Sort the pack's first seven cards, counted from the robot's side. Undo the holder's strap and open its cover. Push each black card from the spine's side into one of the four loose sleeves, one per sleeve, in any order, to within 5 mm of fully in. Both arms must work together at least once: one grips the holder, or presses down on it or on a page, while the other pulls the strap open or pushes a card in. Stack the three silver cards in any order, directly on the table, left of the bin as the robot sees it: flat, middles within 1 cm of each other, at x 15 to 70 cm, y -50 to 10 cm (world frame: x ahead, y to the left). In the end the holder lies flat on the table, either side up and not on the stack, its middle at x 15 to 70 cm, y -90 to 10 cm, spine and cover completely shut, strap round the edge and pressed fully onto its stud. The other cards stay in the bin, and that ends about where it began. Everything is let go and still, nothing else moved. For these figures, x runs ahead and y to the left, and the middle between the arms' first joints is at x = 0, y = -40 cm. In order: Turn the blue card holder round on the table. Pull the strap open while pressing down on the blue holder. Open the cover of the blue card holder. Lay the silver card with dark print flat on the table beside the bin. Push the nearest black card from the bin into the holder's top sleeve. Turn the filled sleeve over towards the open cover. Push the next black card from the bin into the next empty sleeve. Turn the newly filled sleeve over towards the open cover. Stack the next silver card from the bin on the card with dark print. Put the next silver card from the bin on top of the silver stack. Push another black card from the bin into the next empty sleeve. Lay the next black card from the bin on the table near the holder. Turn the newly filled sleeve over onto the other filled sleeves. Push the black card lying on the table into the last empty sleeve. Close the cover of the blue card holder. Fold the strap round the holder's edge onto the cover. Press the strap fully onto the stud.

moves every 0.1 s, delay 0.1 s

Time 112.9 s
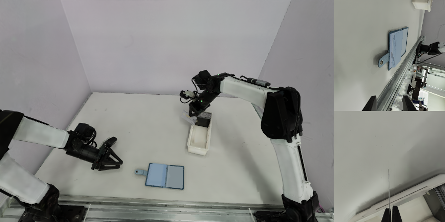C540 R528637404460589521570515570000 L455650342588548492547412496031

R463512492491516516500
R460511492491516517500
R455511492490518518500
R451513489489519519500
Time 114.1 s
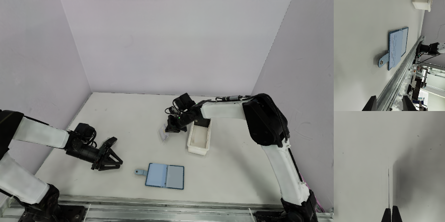C540 R500655394439576521579559518000 L455650342588548492547412496031

R477502497497507510500
R479502496497505508500
R481499497499504507500
R485497499500503506500
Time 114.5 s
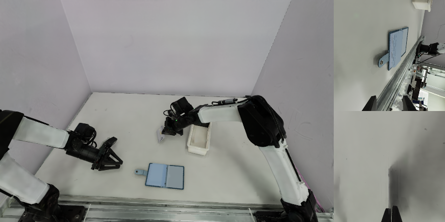C540 R496657393436574522577563511000 L455650342588548492547412496031

R488499499500502505500
R491502500501501503500
R493505500
R494505499
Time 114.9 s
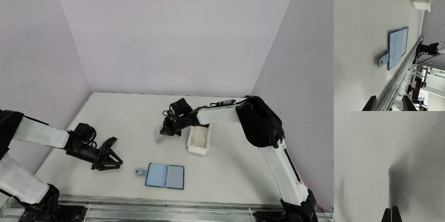C540 R494658394434572524575566509000 L455650342588548492547412496031

R495505498
R496505497
R496505496
R497505496
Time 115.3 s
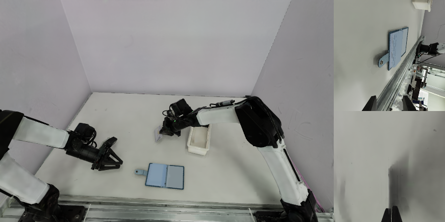C540 R494658394434571524574566510000 L455650342588548492547412496031

R497504496
R497504496
R498504496
R499504497
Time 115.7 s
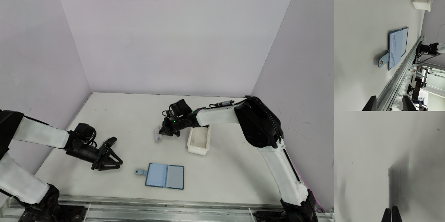C540 R493658393433570524574567510000 L455650342588548492547412496031

R501504498
R502503499
R502503499
R502503499
R502503499
R502503499
R502503499
R502503499
R502503499
R502503499
R502503499
R502503499
R502503499
R502503499
R502503499
R502503499
R502503499
R502506499
R502508499
R502512498
R502515498
R502517498
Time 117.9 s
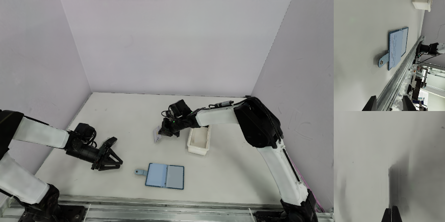C540 R492658393433570524573567511000 L455650342588548492547412496031

R503520498
R503520498499499499514
R504519498499500498512
R504518498499500497510
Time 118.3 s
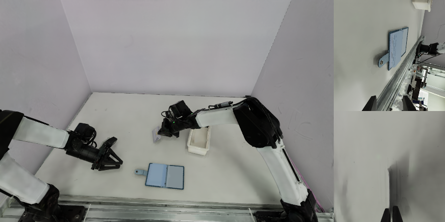C540 R493664392434572522575566509011 L455650342588548492547412496031

R499498505503500501500
R499498503
R499498503
R501495504
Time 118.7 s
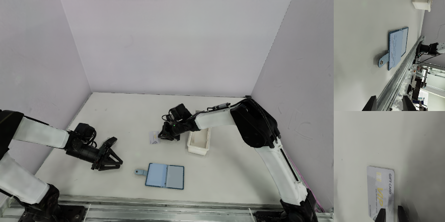C540 R493664392433571522574567509011 L455650342588548492547412496031

R503493504
R509487505503500500512
R515480506503500500512
R515462505503500500509
R513445505
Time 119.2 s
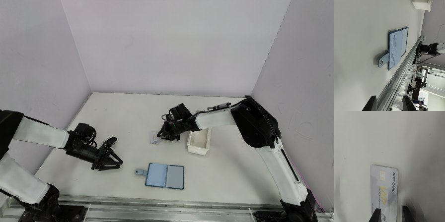C540 R494663391433571521574567510022 L455650342588548492547412496031

R518442511505496495500
R520439519510491493500
R522435529516486492500
R513437530517488497500
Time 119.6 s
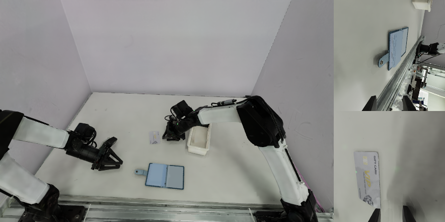C540 R502661389443581513582556510023 L455650342588548492547412496031

R515440529518486495500
R516444526518484494500
R519443529520481491500
R523447532520480490500
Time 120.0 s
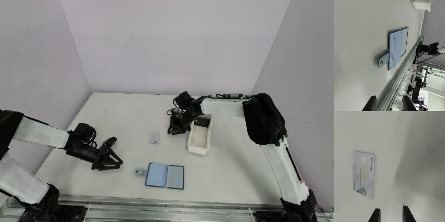C540 R508654393451587511585545526023 L455650342588548492547412496031

R527454532519480488500
R530464528517480486500
R532470524516480484500
R533470522516479484500
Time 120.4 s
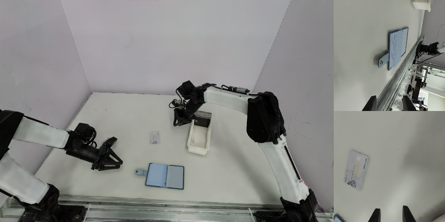C540 R517648398463592512585528545023 L455650342588548492547412496031

R533468523517479484500
R533466524518479485500
R534467524518479485500
R534468524518480485500
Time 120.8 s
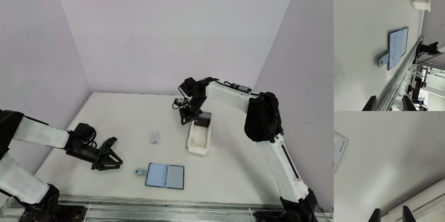C540 R529646400480597512576507565023 L455650342588548492547412496031

R533467525518480486500
R531465529519480486500
R530463532520479487500
R529461535521479487500
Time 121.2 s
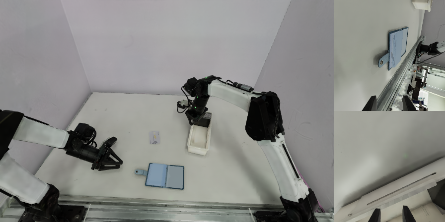C540 R538647402496599515561491579023 L455650342588548492547412496031

R528460536521479487500
R525462538521481487500
R521465538520483489500
R517467537519486491500
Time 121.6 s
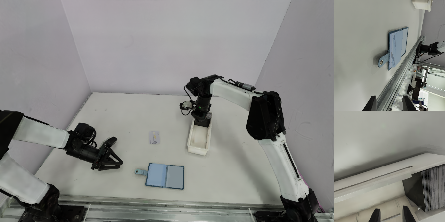C540 R546646406508597522543477587023 L455650342588548492547412496031

R510468533517490496500
R508470532517492498500
R506472531516493499500
R506473530515494499500
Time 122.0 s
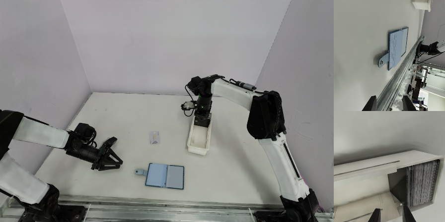C540 R549646409512596526533472590023 L455650342588548492547412496031

R506471530516494500500
R505471530516495500500
R505472530515495500500
R504468530515496501500
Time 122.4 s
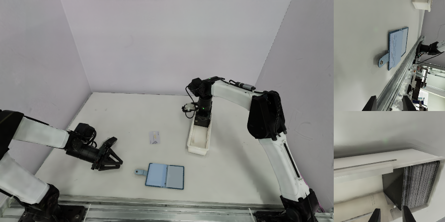C540 R551648411515595528526468591023 L455650342588548492547412496031

R502468528515497503500
R500468526514499504500
R499469524514500505500
R498469523513500505500
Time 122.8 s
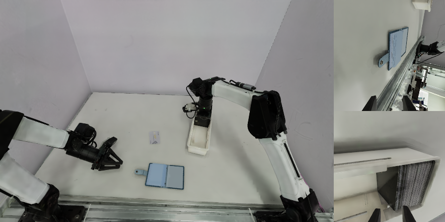C540 R552647413516594531522466591023 L455650342588548492547412496031

R498469522513501505500
R498468522513501505500
R498469520512501505500
R498471517511501505500
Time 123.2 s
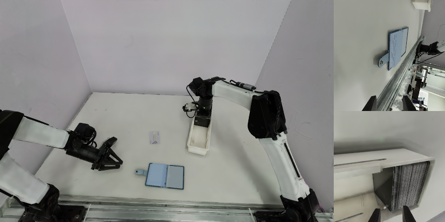C540 R553646416516593535523463590023 L455650342588548492547412496031

R497473512509500504500
R496479508506500503500
R496489503503500502500
R498500500
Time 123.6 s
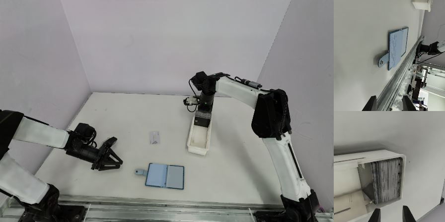C540 R552638419512590542525456586023 L455650342588548492547412496031

R499506498
R500507497
R500507497
R500507497
R500507497
R500506497
R500506497
R500506497
R500506497
R500506497
R500506498
R500505498
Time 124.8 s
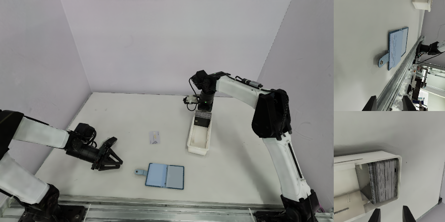C540 R552639419512590542525456586023 L455650342588548492547412496030

R500504499
R500504499
R500503499
R500503499
R500513498
R500522497
R500526498
R498518502
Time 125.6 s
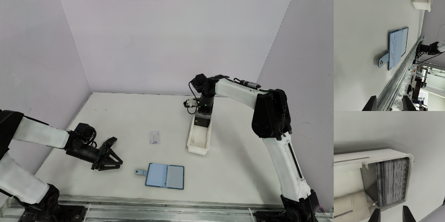C540 R554646416515592537524460589023 L455650342588548492547412496030

R495505508505500503500
R494501509506500503500
R495499509505501503500
R496498508504501503500
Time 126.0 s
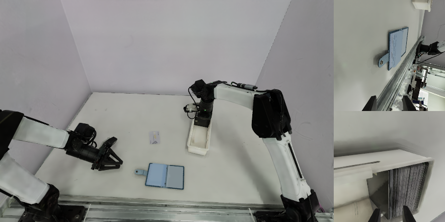C540 R553650416515591538524460588023 L455650342588548492547412496030

R496499507504501503500
R497502506504500502500
R497503505503500502500
R498501506503500502500
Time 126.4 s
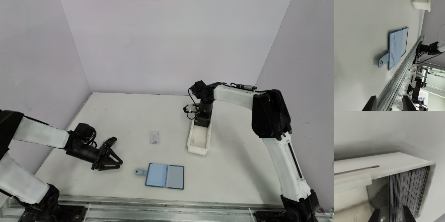C540 R553652416514591538524459588023 L455650342588548492547412496030

R497497509504500502500
R497497509503500502500
R497498509503500502500
R497499508
